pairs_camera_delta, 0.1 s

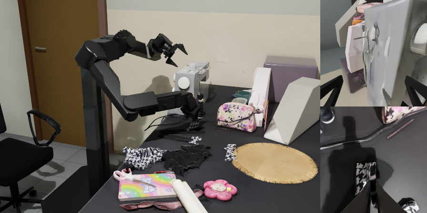R 196 67 1903, 38 69 61, 67 25 -70, 8. L 131 -292 2139, 74 67 -4, -58 68 45, 99. Camera 793, 0 -94 -34

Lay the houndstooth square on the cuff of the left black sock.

R: position x=+11 y=+22 z=+0 rotation rx=-0.3 ry=+0.1 rz=+0.6 grip=-8 | L: grip=-1
